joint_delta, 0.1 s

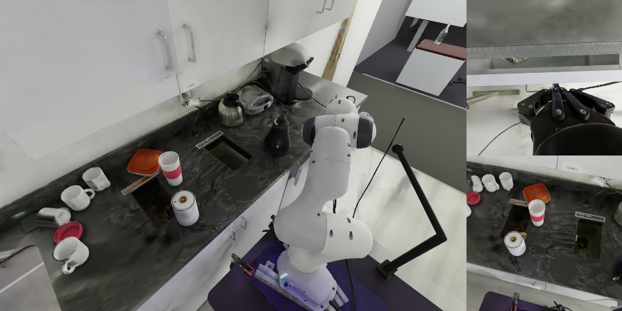R joints -56 56 -22 -84 50 132 75, 248 -676 -94, 31 1 -95, -3 -100 -2, 0. Camera -20 357 862, 49 -47 -73, -69 -72 0

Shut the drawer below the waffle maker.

R454508572518571505419500
